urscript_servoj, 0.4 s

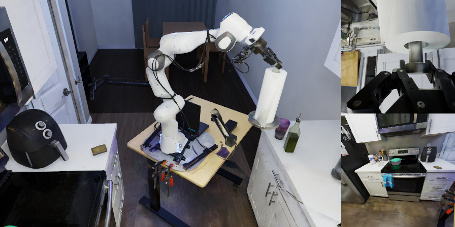R joints 91 -26 9 -104 8 134 -6, -133 556 667, -20 78 -59, -97 -26 -2, 37. Camera 1107 802 1160, -67 -48 -56, -58 81 0
servoj([1.5859, -0.4497, 0.1655, -1.8206, 0.1417, 2.3310, -0.1091])
rq_move(147)

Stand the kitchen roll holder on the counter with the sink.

servoj([1.5789, -0.3178, 0.2086, -1.8124, 0.1345, 2.4693, -0.0895])
rq_move(255)
